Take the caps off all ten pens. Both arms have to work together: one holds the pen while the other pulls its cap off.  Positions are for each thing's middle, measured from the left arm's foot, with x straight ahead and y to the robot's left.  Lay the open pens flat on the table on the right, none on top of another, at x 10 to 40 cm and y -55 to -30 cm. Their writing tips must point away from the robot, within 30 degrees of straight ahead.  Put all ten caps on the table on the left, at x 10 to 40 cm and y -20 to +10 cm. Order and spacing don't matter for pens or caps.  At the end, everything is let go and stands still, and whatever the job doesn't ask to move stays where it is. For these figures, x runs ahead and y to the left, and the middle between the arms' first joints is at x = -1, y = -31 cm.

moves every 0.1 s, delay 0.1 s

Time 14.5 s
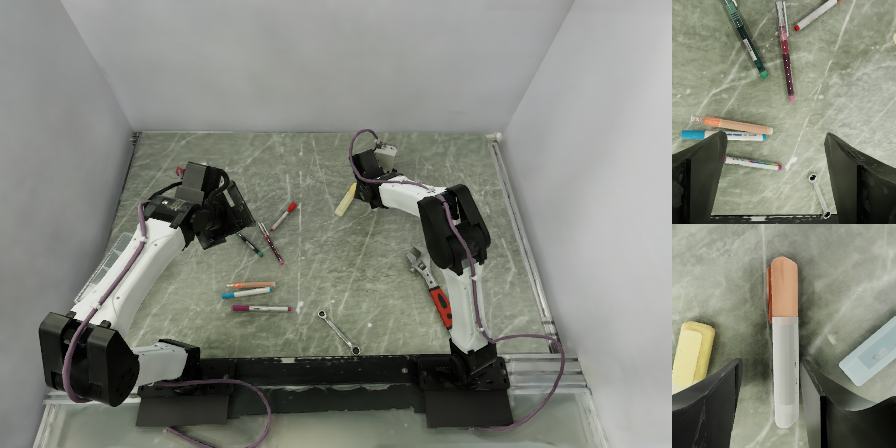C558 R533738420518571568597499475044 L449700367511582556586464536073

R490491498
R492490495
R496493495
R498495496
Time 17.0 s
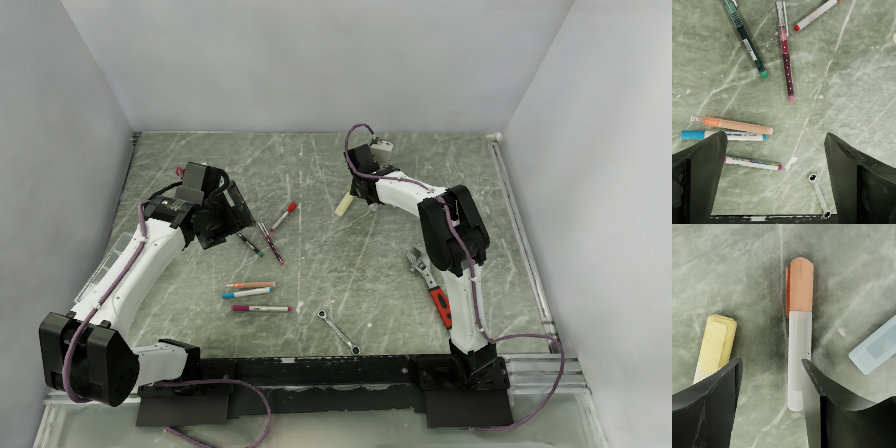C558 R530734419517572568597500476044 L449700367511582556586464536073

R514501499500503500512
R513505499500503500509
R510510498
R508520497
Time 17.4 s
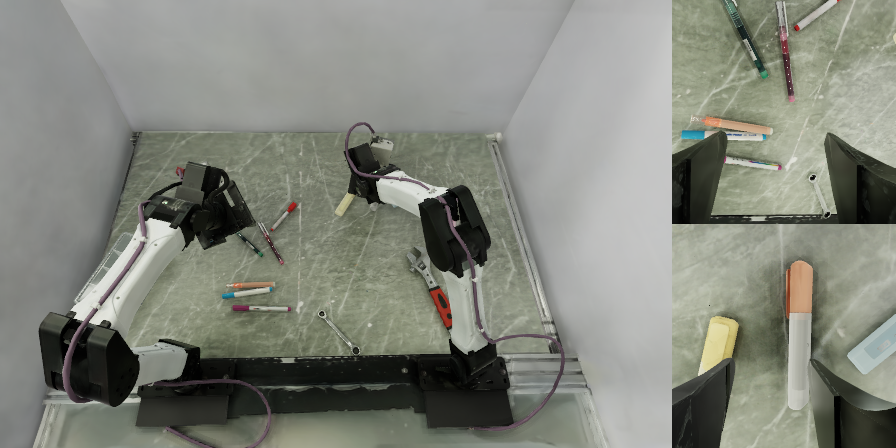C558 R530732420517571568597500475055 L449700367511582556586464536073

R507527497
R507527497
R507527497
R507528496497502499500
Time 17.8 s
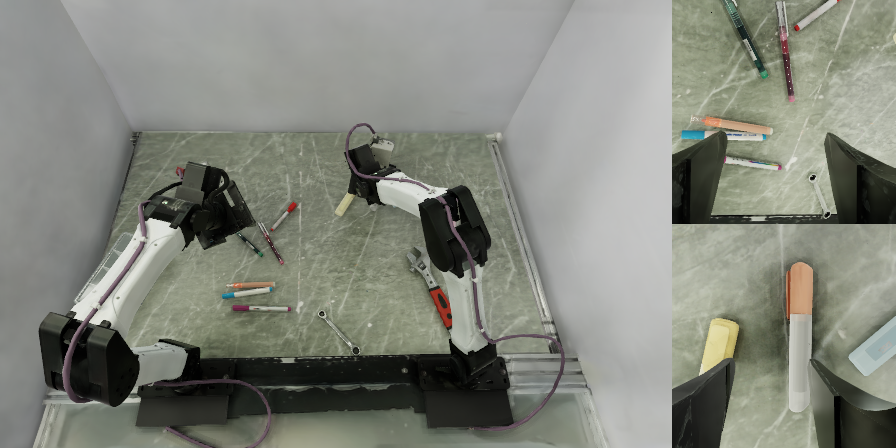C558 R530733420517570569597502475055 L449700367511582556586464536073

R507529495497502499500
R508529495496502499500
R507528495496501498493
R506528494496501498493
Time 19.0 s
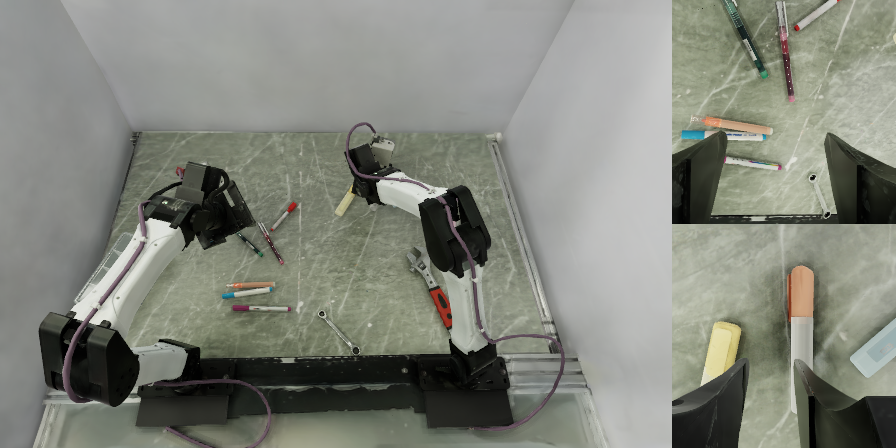C558 R530732420517569570597502474034 L449699367511582556586464536073

R501516498496501498500
R501517497496501498500
R501519496495501498500
R502520496495501498500
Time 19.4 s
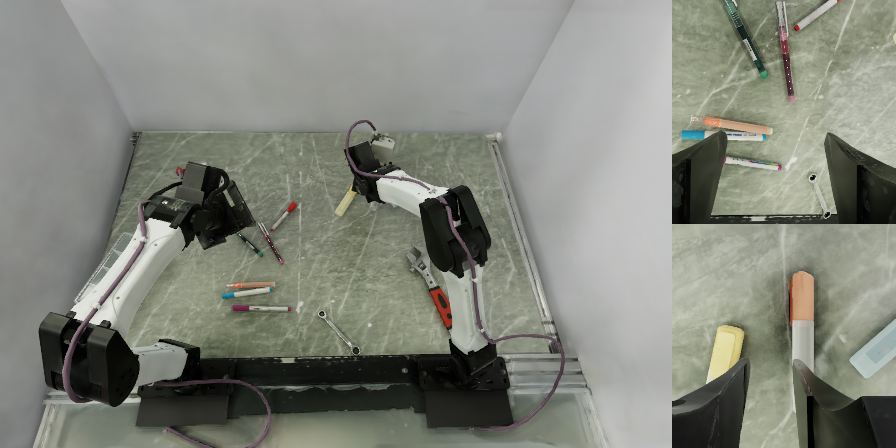C558 R530731421517569570596503473033 L449699367511582556586464536073

R501521496495500498500
R501522496496500498500
R502523495495500498500
R502522495496500498500
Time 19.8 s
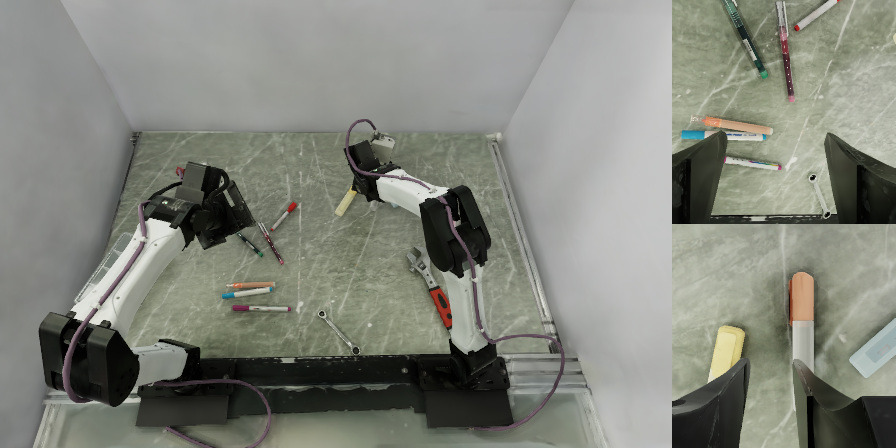C558 R530731421518569570596503473033 L449699367511582556586464536073

R501519496496500498500
R501511497
R500505498
R501504498
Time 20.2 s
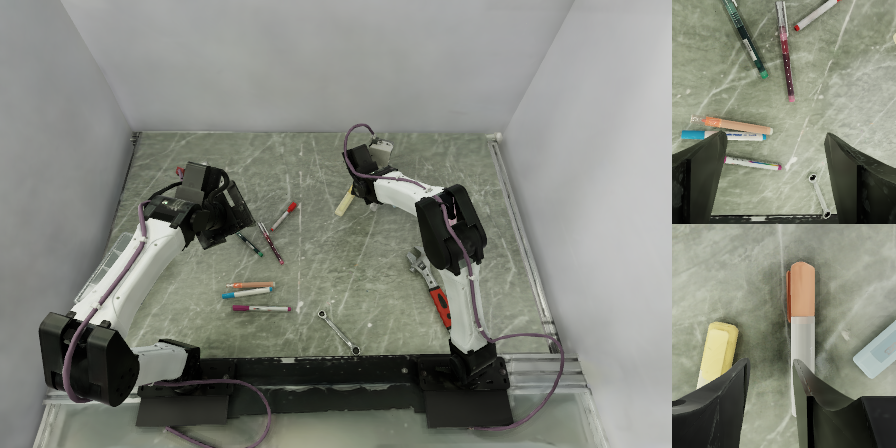C558 R530735421519571568596500473032 L449699367511582556586464536073

R501504498
R501504498
R501504498
R501504498
R501504498
R501504498
R501503498
R501503498
R501503498
R501504498499500500492
R500505499499500500492
R499506499499500500485
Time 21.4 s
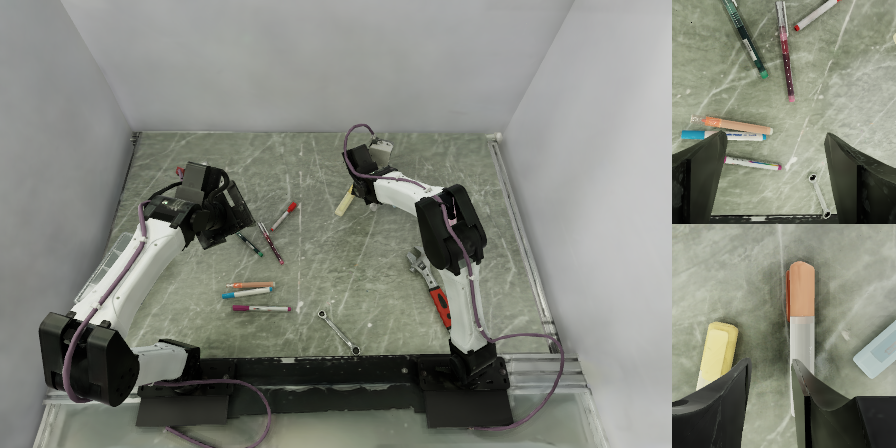C558 R530735420519571568596500473028 L449699367511582556586464536073

R499505499499500500490
R498498501501500501487
R496488505504500502493
R495485506504500502495
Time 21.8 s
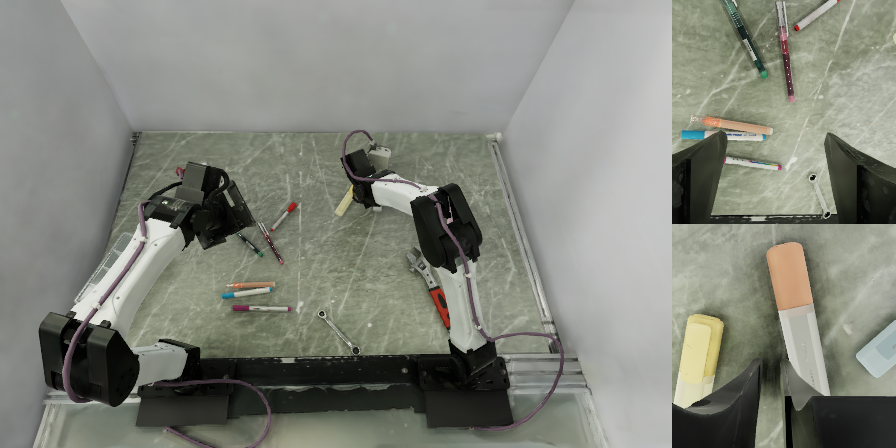C558 R530740419521573565596497473012 L449699367511582556586464536073

R495485506504500502500
R496479505504500502516
R497474503504499502516
R500474501504499502529
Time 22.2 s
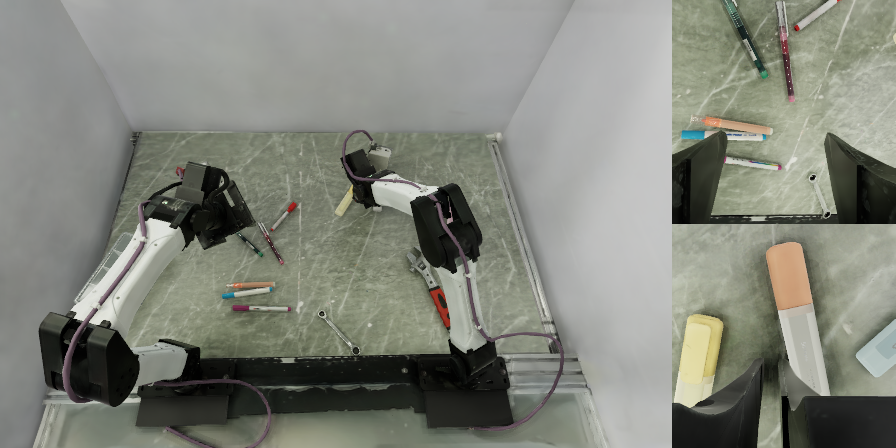C558 R530740419521573565596497472017 L449699367511582556586464536073

R501474500504499503518
R503474498504499503513
R504477497504499503500
R503478498504499503500
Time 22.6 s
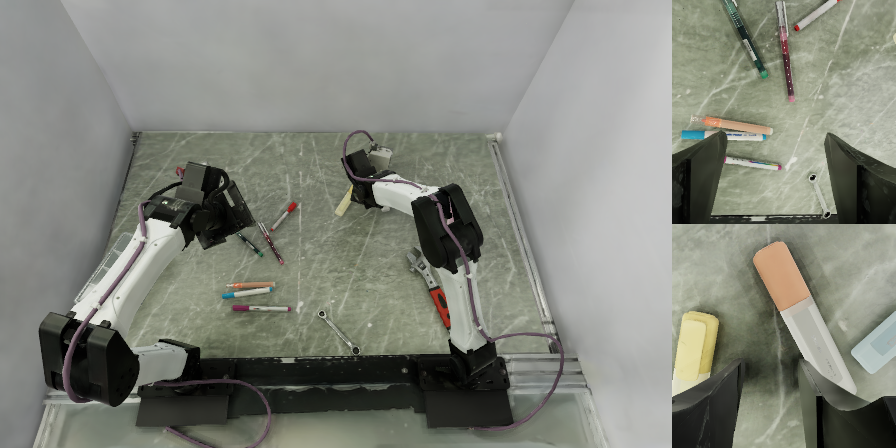C558 R531740418522574564596496472040 L449699367511582556586464536073

R501478502505499503500
R500477504505499503500
R500477505506499503500
R500477505506499503500
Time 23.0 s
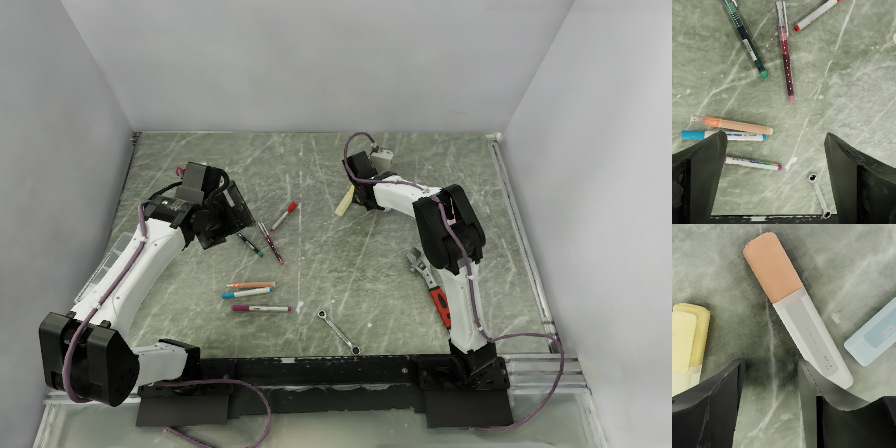C558 R532740416522574564596496472040 L449699367511582556586464536073

R500478505505499503500
R498478506505499503500
R497481507505499503500
R497489505503499502500
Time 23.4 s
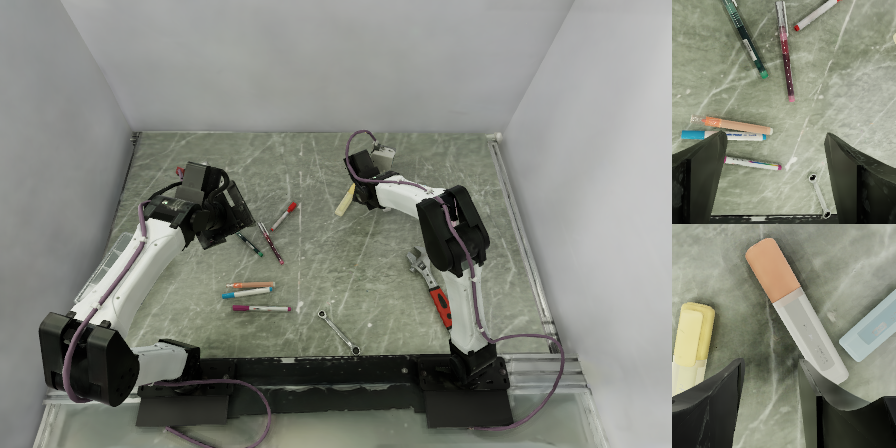C558 R532737416521573565596497472040 L449699367511582556586464536073

R499498503
R500504500
R500505499
R500505499
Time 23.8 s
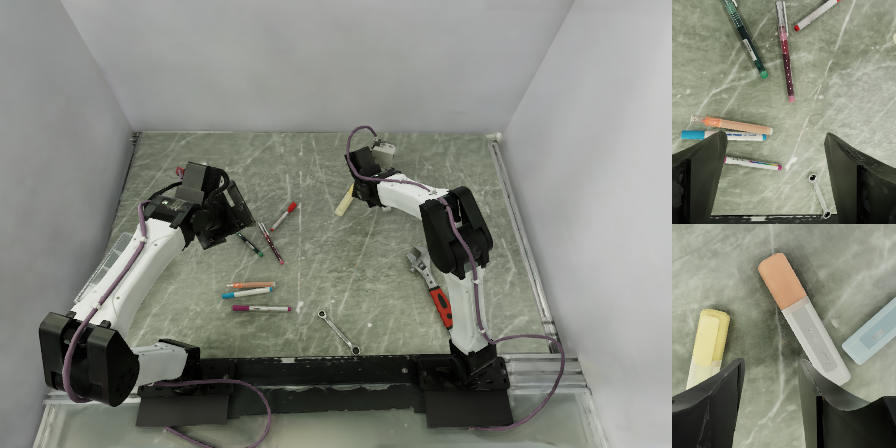C558 R531733417518571568596501473040 L449699367511582556586464536073

R500504500
R501504500
R501504499
R500504499
R500504499
R500504500
R501488500
R501472500
R500460500
R499450501
R490460496501502501500
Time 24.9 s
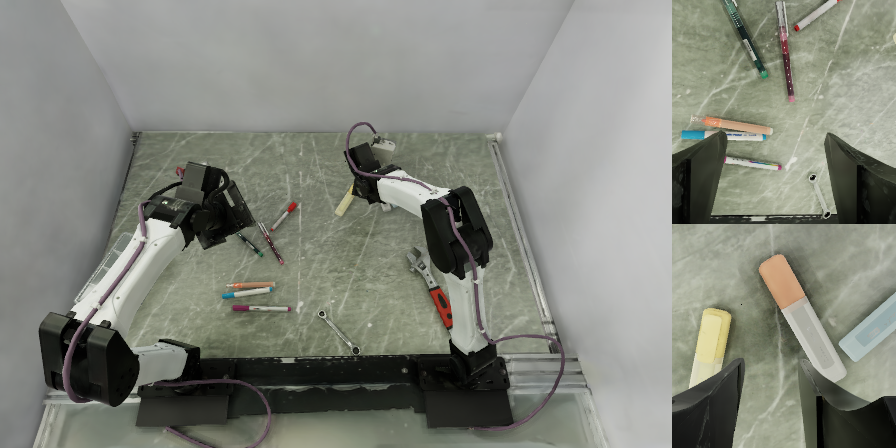C558 R531730418519572567596499473040 L449699367511582556586464536073

R481473491501504501500
R473485487501508500500
R468494485501511500500
R466502485500513499500
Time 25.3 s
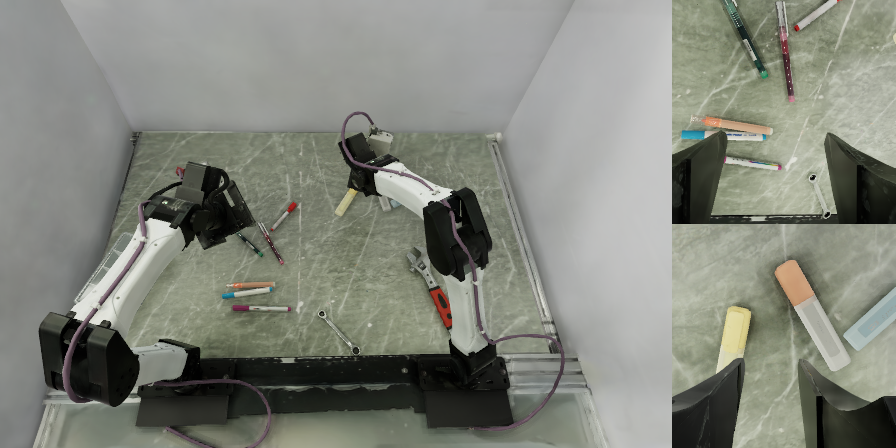C558 R526723417519572567596501471040 L449699367511582556586464536073

R472514485499515498500
R488516487497513496500
R496519488498513496500
R500516491499512496500
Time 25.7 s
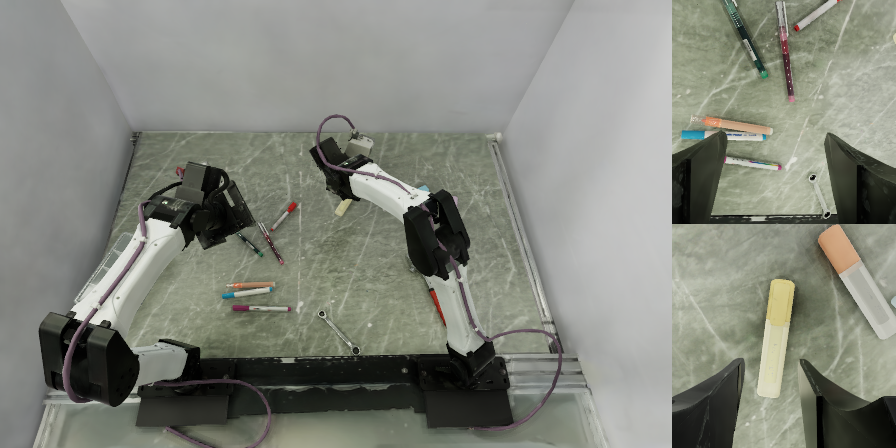C558 R514725414523572565593502464040 L449699367511582556586464536073

R499515494500512497500
R497512495500509497500
R499512494500507497500
R502511495501506497500
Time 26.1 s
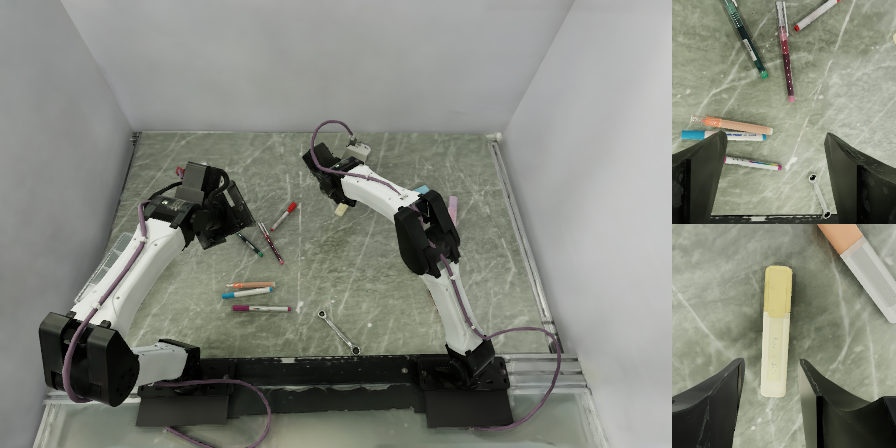C558 R513729413528573562590502457040 L449699367511582556586464536073

R504509497501505497500
R504512498501505496500
R504515497500504496500
R504517497500504496500
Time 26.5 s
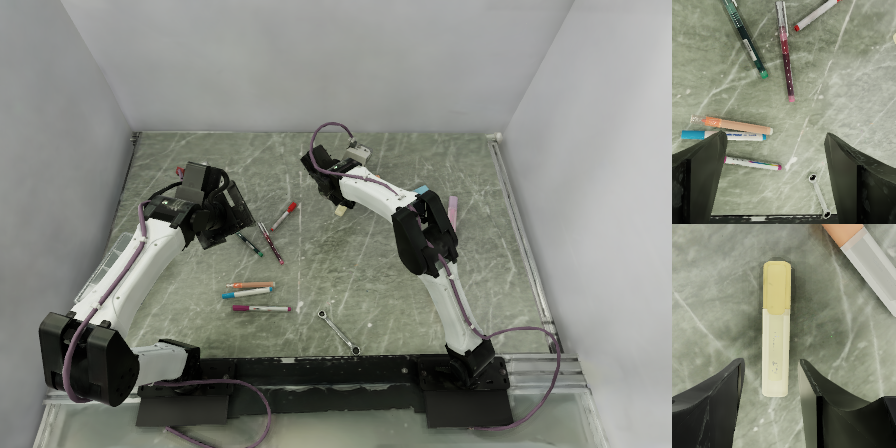C558 R513731412529573561589502455040 L449699367511582556586464536073

R503513497501503496500
R503509498501503496500
R503507498501503496500
R503507497501503496500
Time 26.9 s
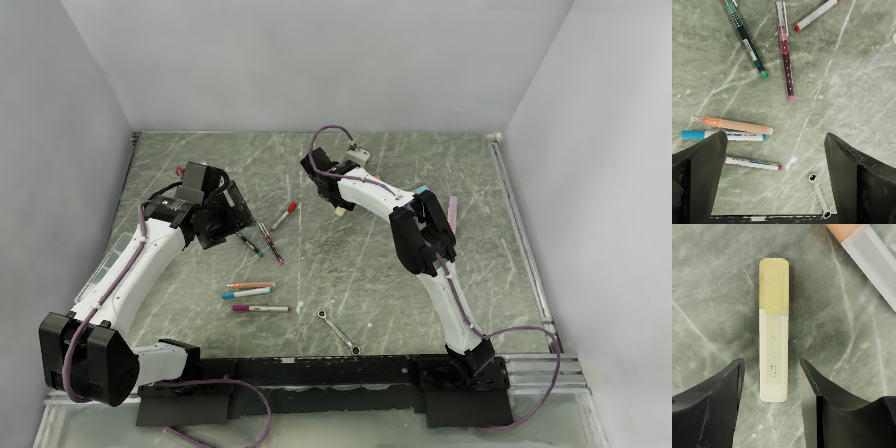C558 R513733412530573561589502453040 L449699367511582556586464536073

R503507497501502496500
R502505497501502497500
R502505497500502497500
R502505498
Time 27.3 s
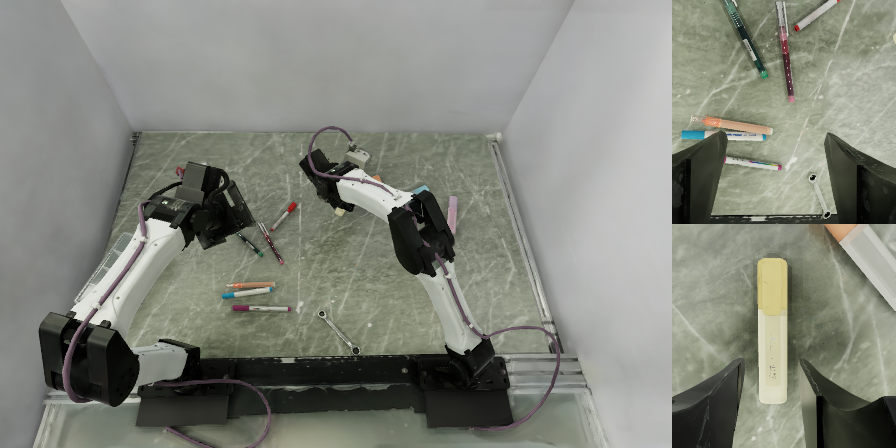C558 R513734412532572561588501453040 L449699367511582556586464536073

R503504498
R503500499
R501496500
R500495501
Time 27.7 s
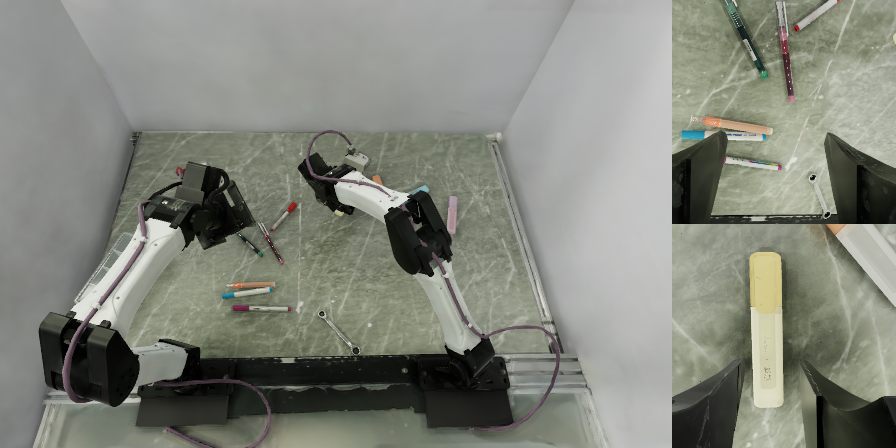C558 R514736411535572560587499451040 L449699367511582556586464536073

R500495501
R499495502
R499495502
R499495502
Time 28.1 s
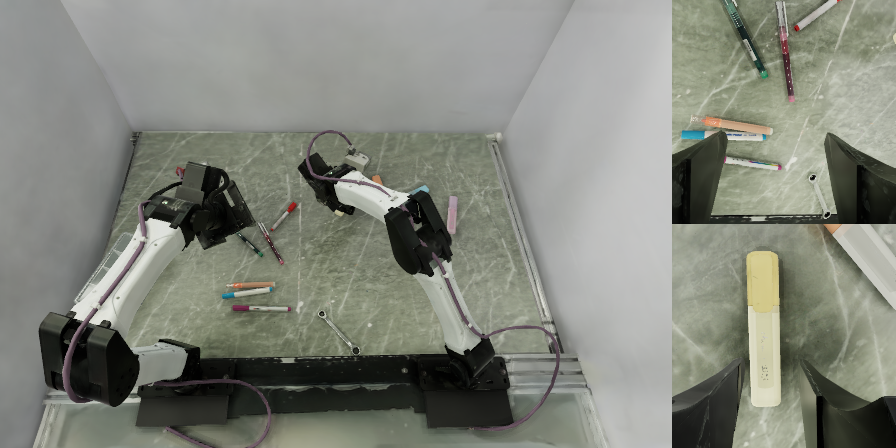C558 R514736411535572560587498451040 L449699367511582556586464536073

R499496501
R500497501
R500498501
R498505500
R496513499
R496516499
R496519499
